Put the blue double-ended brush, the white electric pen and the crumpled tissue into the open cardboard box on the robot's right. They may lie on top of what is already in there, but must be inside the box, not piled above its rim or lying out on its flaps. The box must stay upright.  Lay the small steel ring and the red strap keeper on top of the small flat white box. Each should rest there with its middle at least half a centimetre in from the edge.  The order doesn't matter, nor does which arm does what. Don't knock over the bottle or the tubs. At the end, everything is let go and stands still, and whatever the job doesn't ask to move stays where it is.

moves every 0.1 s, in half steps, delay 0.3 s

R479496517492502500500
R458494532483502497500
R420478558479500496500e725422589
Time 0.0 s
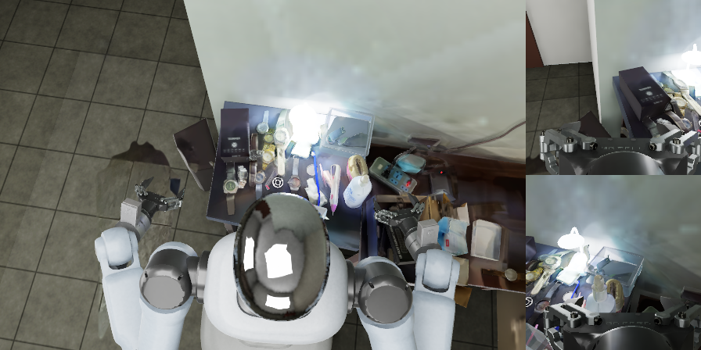C573 R603799328485559579598499519103e593751182 L436802337525560576595500469104e443764193

R403476572472502496500e831346681
R382506568454500494500e845326807
R366528570441502492500e790348911
R378560569427504485500e682454934
R419590560418508470500e592478934
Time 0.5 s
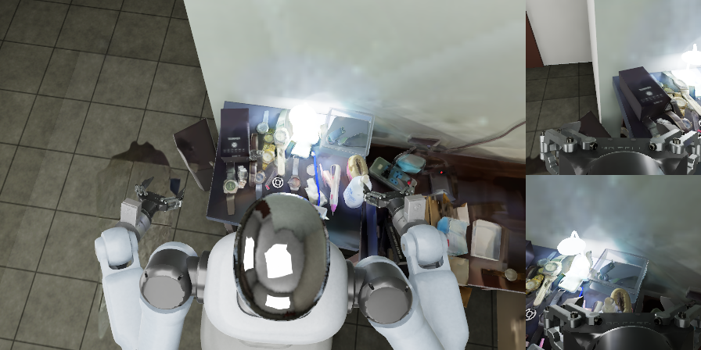C573 R590794342486567573599503516103e620748202 L436802337525560576595500469104e443764193

R462622561411508458460e536466918
R481638574408506452460e492458906
R493652583409504448460e459438893
R497654599411500447460e427414876
R504654607420500450460e404388848
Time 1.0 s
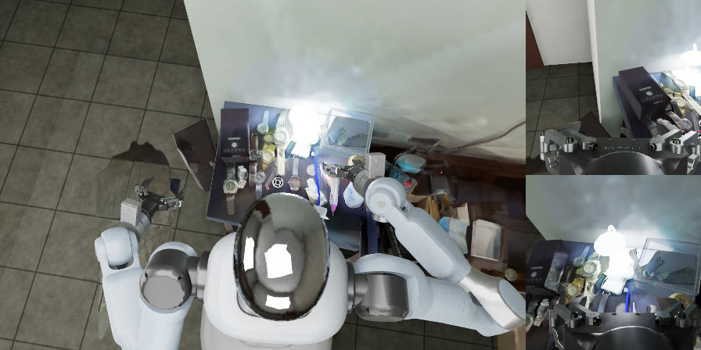C573 R562803356477582553597519512077e641748254 L436802337525560576595500469104e443764193

R517646617431502453465e382362811
R534638611459504462479e390398722
R546632601484506473491e407452630
R539598559497506486500
R516576517
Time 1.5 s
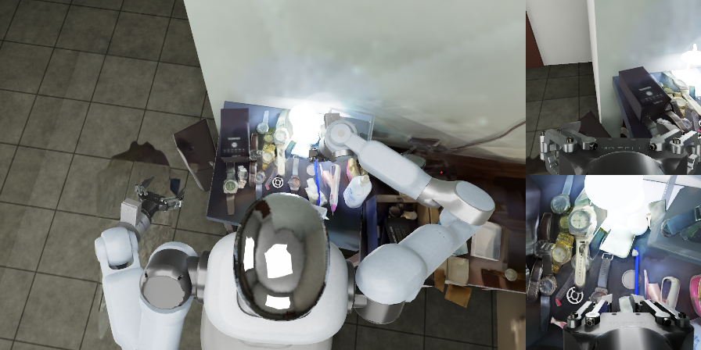C573 R552836370494600506599506509019e629744302 L436802337525560576595500469104e443764193

R501540506
R504514501e495492507
Re499486506
hold
hold
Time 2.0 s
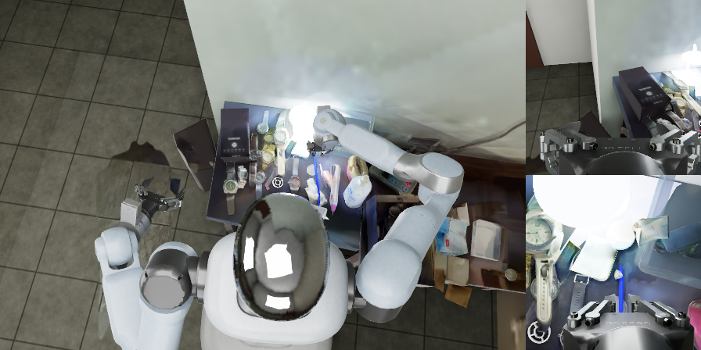C573 R557852377500600505600500506018e617741317 L436802337525560576595500469104e443764193

hold
R497522503
R497546505
R504556501
R508552500e479496517
R507538503e482484522
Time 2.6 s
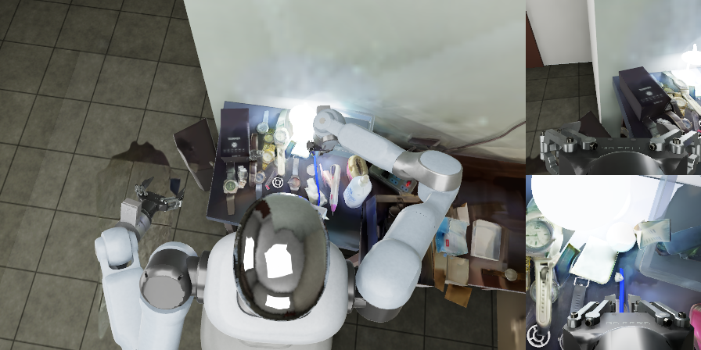C573 R556854378499600505600501506018e616740318 L436802337525560576595500469104e443764193

R507526505
R505516505
R502510502
R504506501502500500483e495480513
R502504502502500500483e495478513
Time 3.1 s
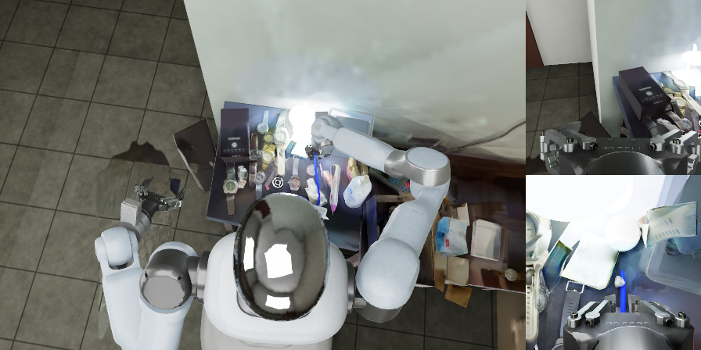C573 R556864379499600505600500506018e611741321 L436802337525560576595500469104e443764193

R504500499500500498490
R500500498500500500495
R502500500500500500495
R502500500500500500495
R501472504
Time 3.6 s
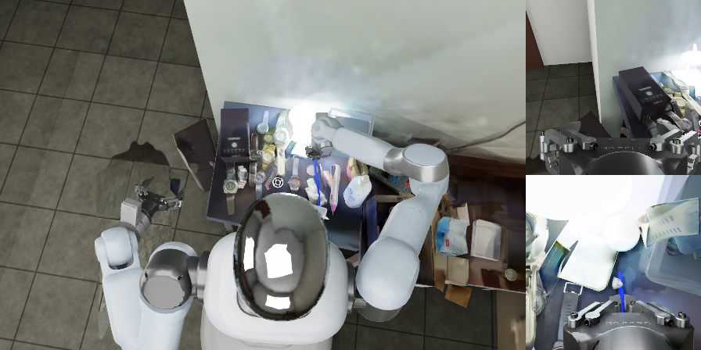C573 R556865379500600505600500506006e611739322 L436802337525560576595500469104e443764193

R499442506
R496406509
R491386504
R490398502e522430506
R490420500e514438507
R500460498
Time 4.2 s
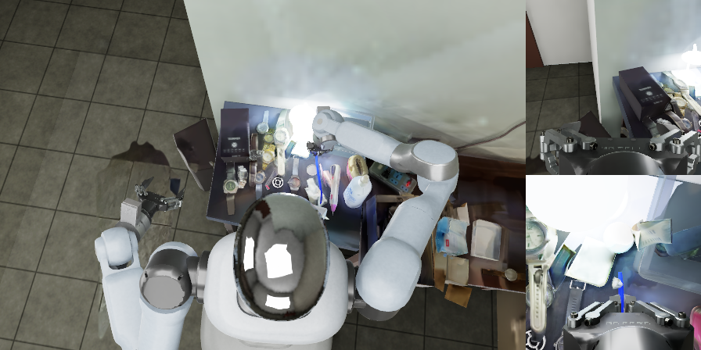C573 R557849379501600505600499505006e614732322 L436802337525560576595500469104e443764193

R502488500
R501502496
R501502496
R501500496
hold
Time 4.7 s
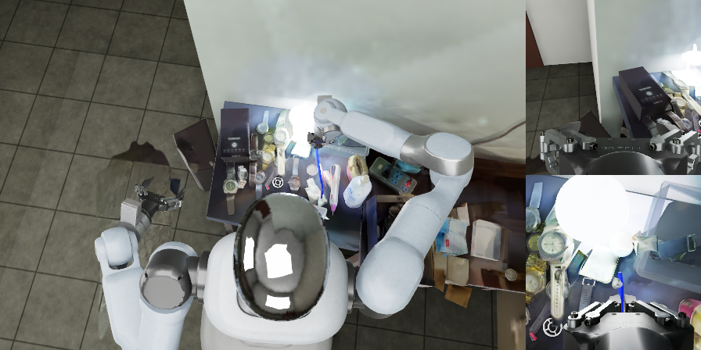C573 R555839380500600506600500506006e617723323 L436802337525560576595500469104e443764193

hold
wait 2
R505498474
R507496447501500504495
R507494409500500508495
R506490386500500508495
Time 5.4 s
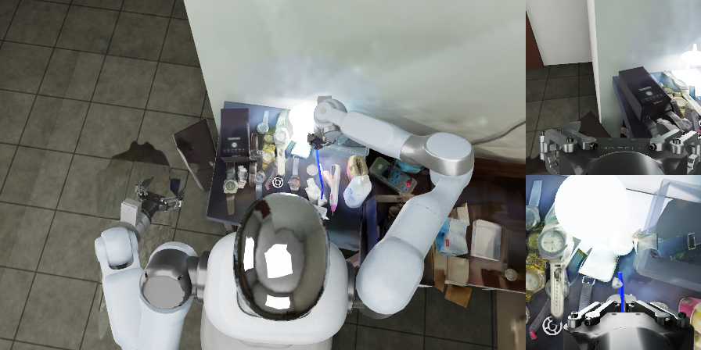C573 R555839379500600505600500505006e619723322 L436802337525560576595500469104e443764193

R505492370500498508495
R503490369500498510495
R509490369500498510495
R514490372500498510495
R529494377500500510495
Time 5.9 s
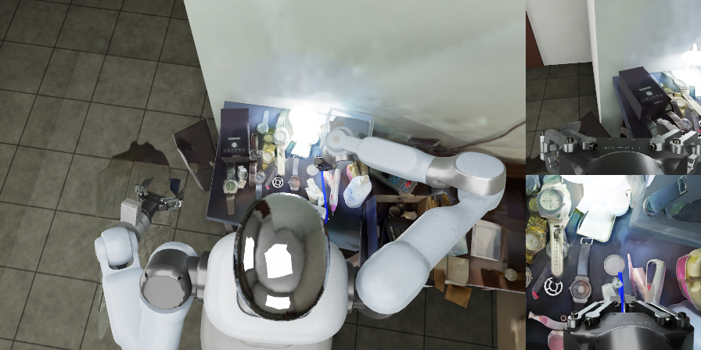C573 R559836352493600506600507503006e635720305 L436802337525560576595500469104e443764193

R544496382500500510495
R566498396498500511495e555480353
R578498408498500511495e542470344
R599498436500504510495
R607500455500504510495
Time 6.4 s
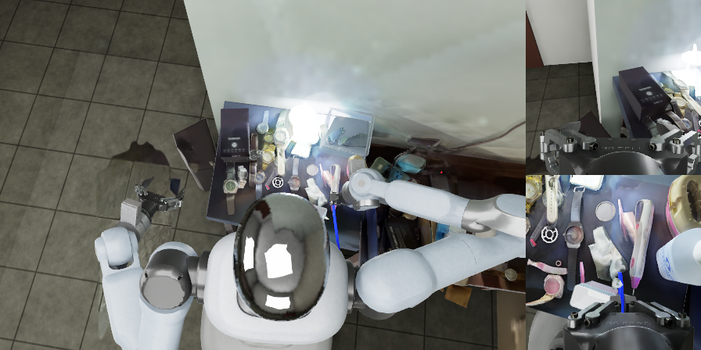C573 R570835322484598507599516503006e649715277 L436802337525560576595500469104e443764193

R621506484502504508495
R626510506499504506495
R625526531499504506495
R620538552503504505495
R606558563501504506495
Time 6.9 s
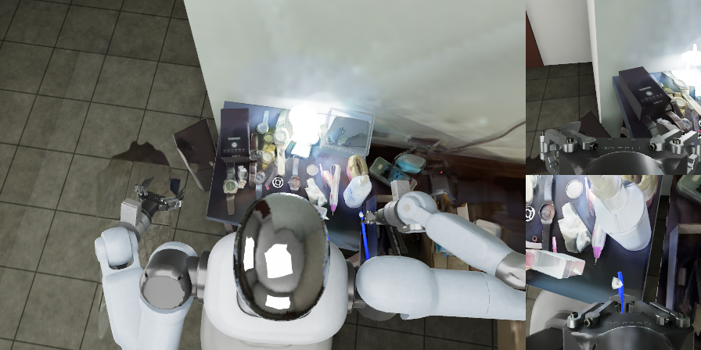C573 R596835312474596507597526502006e654708250 L436802337525560576595500469104e443764193

R592572566499504506495
R572588558501502504495
R557596549500502502495
R531602528e484564571
R516600519e481570557
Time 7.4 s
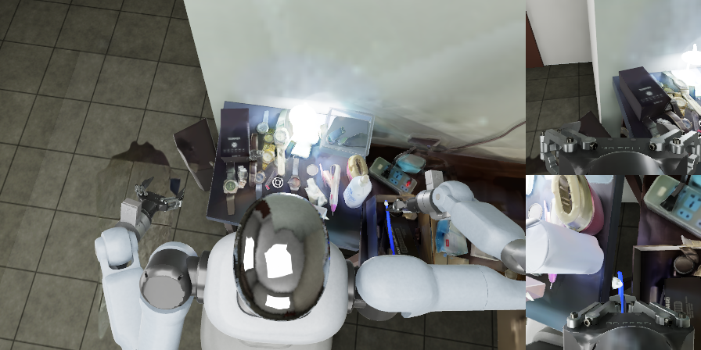C573 R617847327467594510594533500006e653712257 L436802337525560576595500469104e443764193

R498600509
R489600506
R489596504
R491594498
R500580498
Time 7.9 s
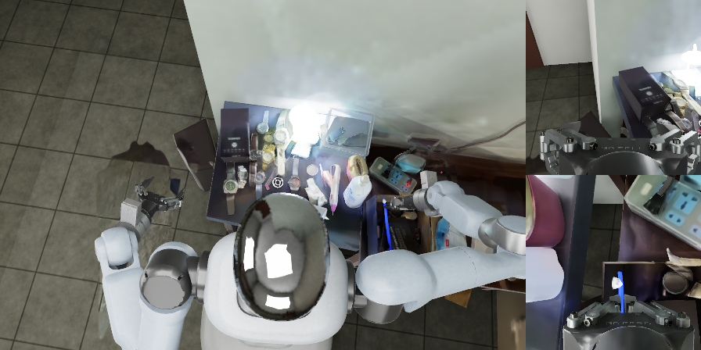C573 R620874335466594510594534500006e648728276 L436802337525560576595500469104e443764193

R503568495
R507552496
R503544497
R502524500500500500514
R500510498500500500509
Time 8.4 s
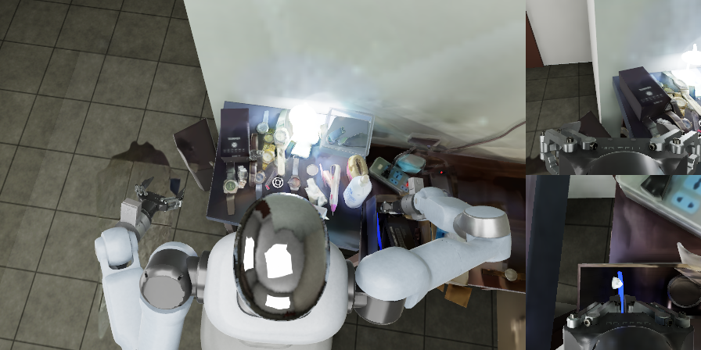C573 R619893334466594510594534499006e641741284 L436802337525560576595500469104e443764193

R500502498500500500507
hold
hold
hold
hold
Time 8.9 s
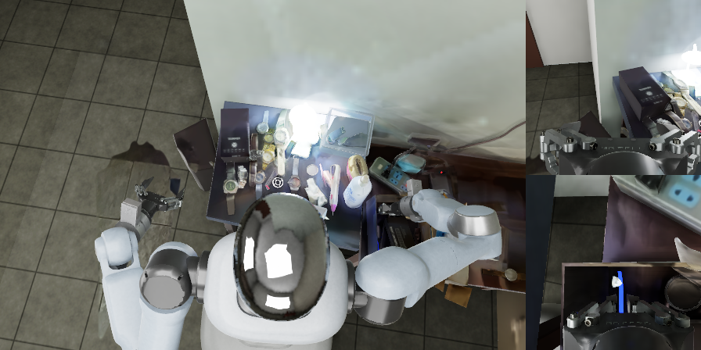C573 R619896335466594510594534499014e639744285 L436802337525560576595500469104e443764193

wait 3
R508476498
R518452496
R528422496
R521408493
R515392493
R510384492
R501382487
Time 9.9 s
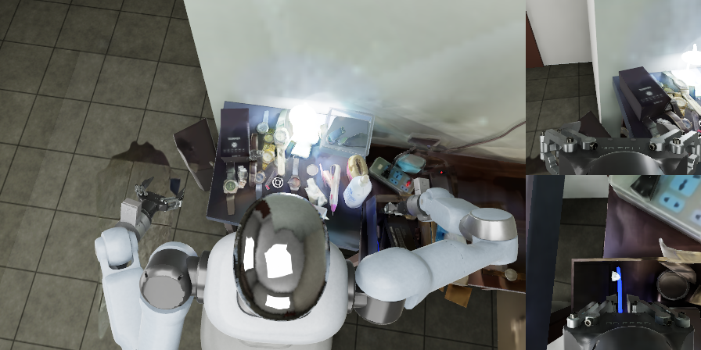C573 R624882333467594510594533498014e645734279 L436802337525560576595500469104e443764193

R493382487
R470390474501498494500
R454398465499500488500
R419410454498500488500
R410422452499500486500
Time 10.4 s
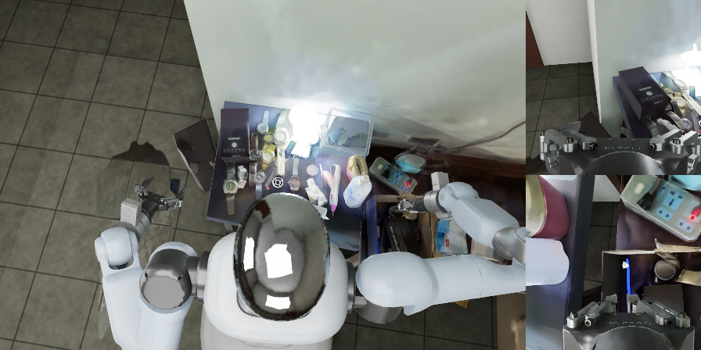C573 R626854327471595509596530498014e653716262 L436802337525560576595500469104e443764193

R392438453497498486500
R385448459497498486500
R376464475499498486530
R372480484499498486530
R370490503497498486522
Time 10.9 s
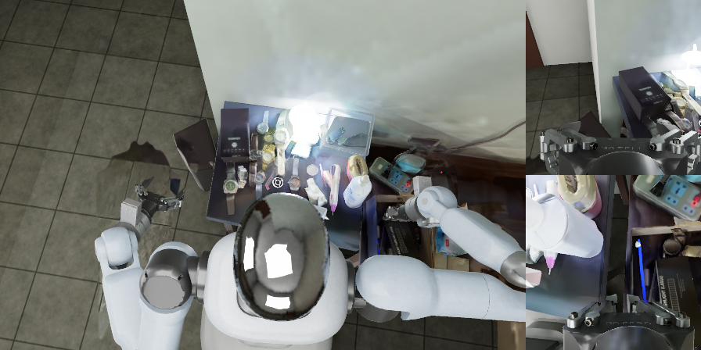C573 R609839315484599506599516495014e653709250 L436802337525560576595500469104e443764193

R376496514495498485507e477590623
R389496546497498484500e459604633
R395500563497500486500
R423504592499502484500
R441504609500502482500
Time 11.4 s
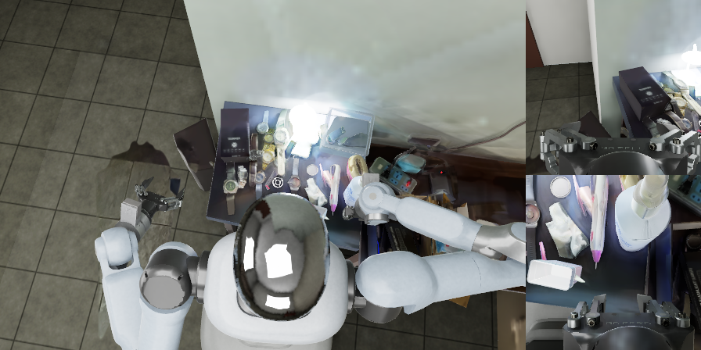C573 R576835317502600502600499493043e648723275 L436802337525560576595500469104e443764193

R475510622500504482500
R496516624498504482500
R523520626498504480500e432486586
R527520625498504482500e433478580
R537522617500504480500
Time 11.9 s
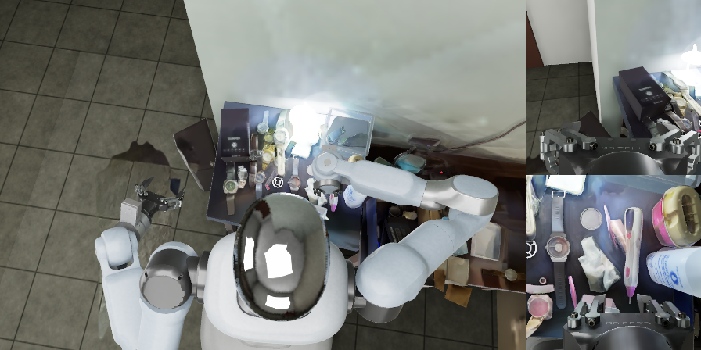C573 R564838341517598499598482493043e630737305 L436802337525560576595500469104e443764193

R534526603500504482500
R530532563500504490500
R526536533e476482523
R517524513e487478517
R508502509
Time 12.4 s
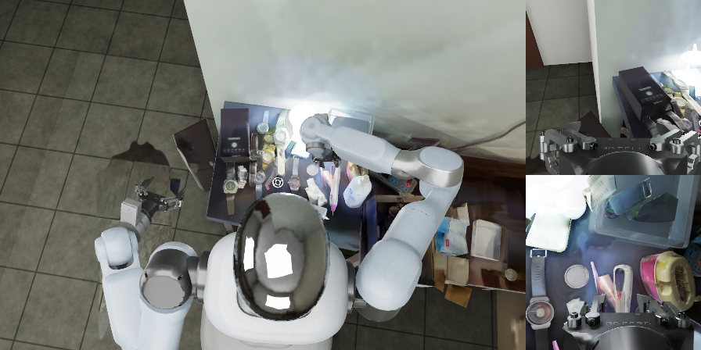C573 R569844366530595497595470491043e616736320 L436802337525560576595500469104e443764193

R499496506
hold
hold
R505518503
R511538504
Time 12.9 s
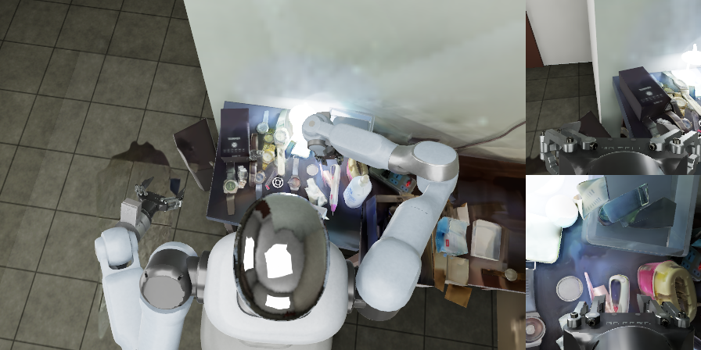C573 R571847367531595497595469491043e613735322 L436802337525560576595500469104e443764193

R518548500
R518546500e486502509
R515540501e484496512
R517534503
R513526503
R510520500
